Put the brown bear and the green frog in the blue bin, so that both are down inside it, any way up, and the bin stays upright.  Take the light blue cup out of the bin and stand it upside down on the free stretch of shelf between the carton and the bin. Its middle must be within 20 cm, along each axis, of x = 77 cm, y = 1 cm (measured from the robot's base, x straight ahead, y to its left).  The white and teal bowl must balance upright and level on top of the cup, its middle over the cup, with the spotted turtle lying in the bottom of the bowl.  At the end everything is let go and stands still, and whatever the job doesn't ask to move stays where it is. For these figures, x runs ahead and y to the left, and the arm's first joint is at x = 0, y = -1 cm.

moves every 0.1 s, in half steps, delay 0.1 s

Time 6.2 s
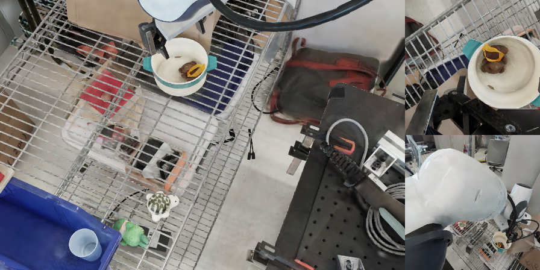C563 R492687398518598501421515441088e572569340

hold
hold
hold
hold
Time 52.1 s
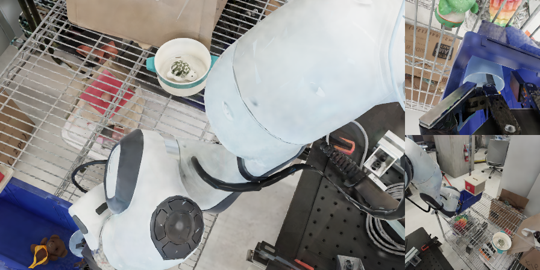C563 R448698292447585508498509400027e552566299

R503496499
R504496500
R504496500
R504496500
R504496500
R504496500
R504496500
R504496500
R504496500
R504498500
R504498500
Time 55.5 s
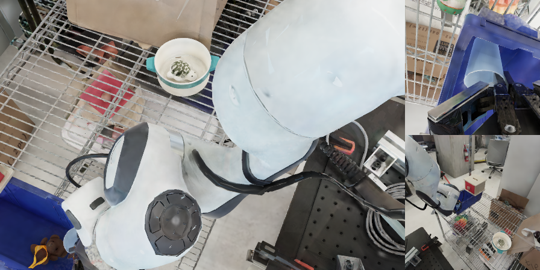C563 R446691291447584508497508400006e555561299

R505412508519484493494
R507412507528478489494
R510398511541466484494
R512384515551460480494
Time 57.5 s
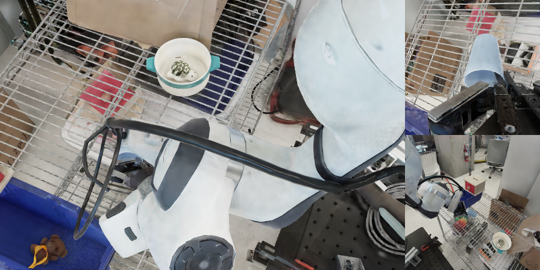C563 R474682330469570564592540500006e567546300

R522618552545460448494
R514616549540464452494
R500604538531472463494
R488594526525478471494
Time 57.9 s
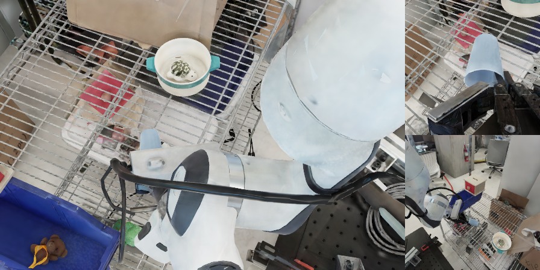C563 R483698337475563573597513523006e559555299

R475570513516486482494
R471552505511490490494e466556505
R468532501505492496494e478540505
R471522501504494498494
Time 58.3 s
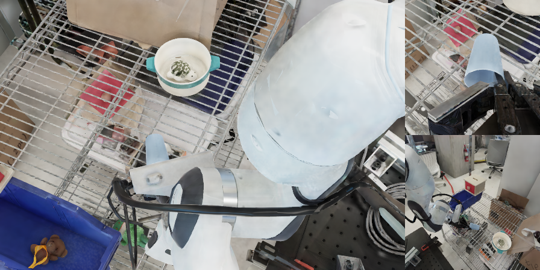C563 R484706340476559577596502529006e554563298

R475516498
R478516498
R479516499
R481518497
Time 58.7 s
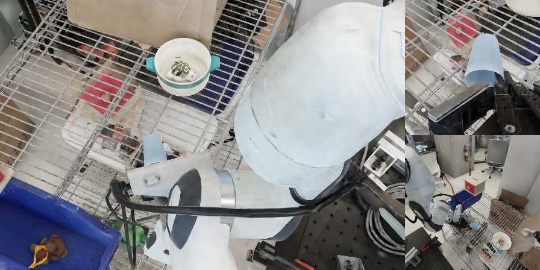C563 R483707340476559577596501529006e553564298

R483516496
R488514497
R494510498
R497504501
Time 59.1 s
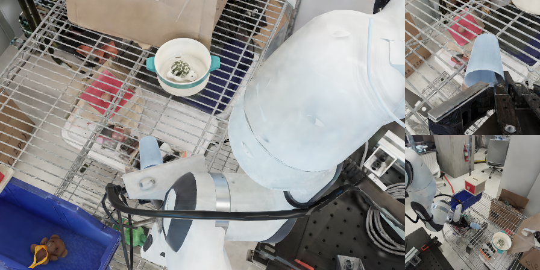C563 R481709339475559577595500531006e552566299

hold
R502496501
R503496502
R503496502
R503496499
R503496499
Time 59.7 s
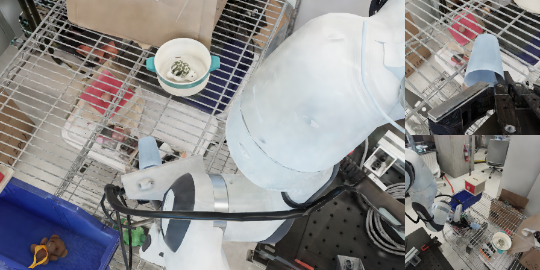C563 R480709340475558577595500531006e552567299

R501496498
R503496499
R503496499500500500520
R503496499500500500520
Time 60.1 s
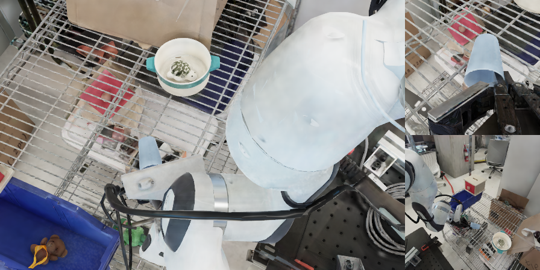C563 R480709340475558577595500531006e552567299

R503496499500500500519
R503496499500500500509
R503496499
R503498499
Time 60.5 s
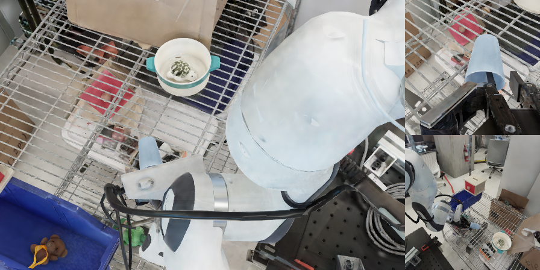C563 R480709340475558577595500531026e552567299

R504498498
R506500499
R504500498
hold
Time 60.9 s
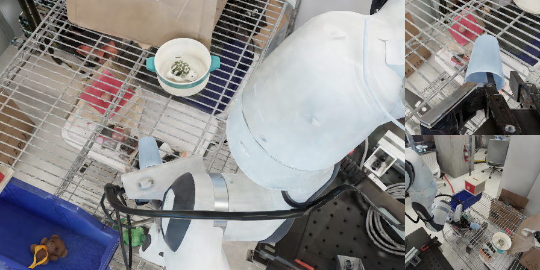C563 R480709340475558577595500531026e552566299

hold
R503494488
R505488477
R509482463492502495500
R514476456486506489500
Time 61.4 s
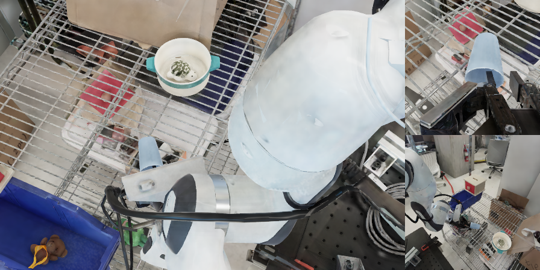C563 R480708338474559577595500531026e552565299

R514466459472510477500
R511456464458514469500
R500450493443516463540
R490446520434516462540
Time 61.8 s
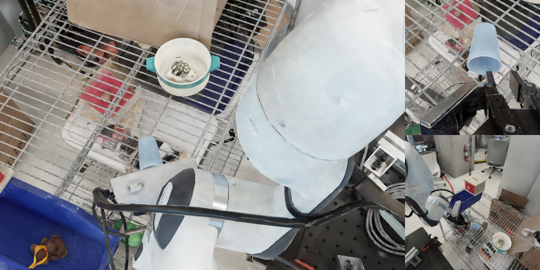C563 R482704331485570570596493528027e556560301

R479452541427516465536
R468464551422514469526
R462480549418512476517
R455492545416512482507
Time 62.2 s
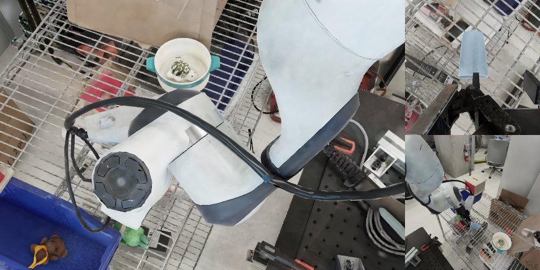C563 R482694338506590542596482523062e564555314

R453502544414512486500
R450512542413512487500
R444522540410512492500
R440530542408512499500
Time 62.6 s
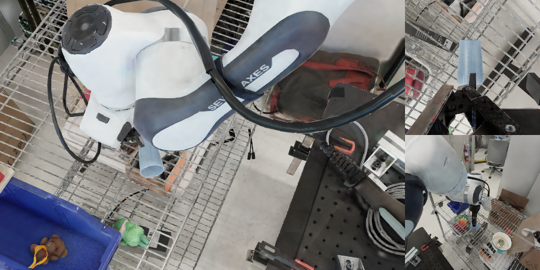C563 R480689347517598504595483525065e569560330

R438544538412514503500
R440556535417514507500
R447564520431514508500
R452564508441512510500
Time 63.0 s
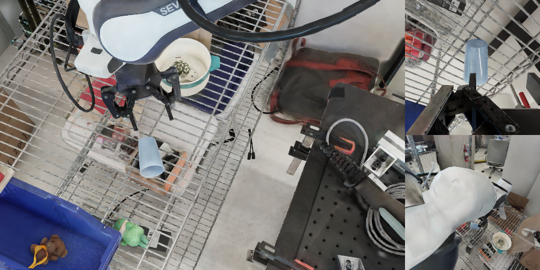C563 R477691354518593467596491526065e569577342

R460552496460510507500
R467536493472508506500
R472520492483506504500
R477512492489504502500
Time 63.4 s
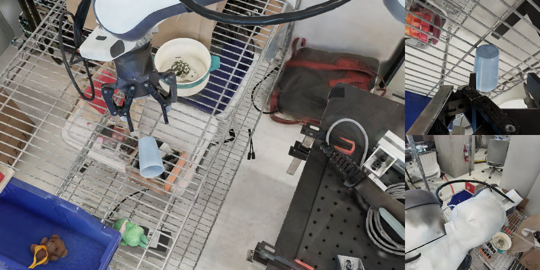C563 R474697355514586451597498524065e568591346

R482510495492504502500
R484512495492504502500
R487514499494504501500
R490512505
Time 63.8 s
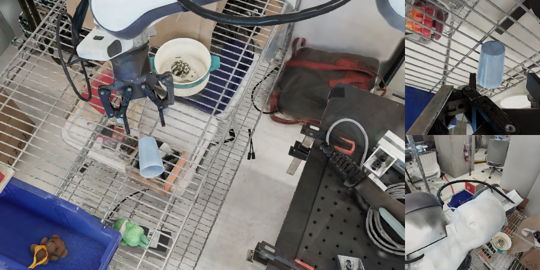C563 R473697353514584448597499523065e567594346

R492506512
R497500512
R499496509
R501494506
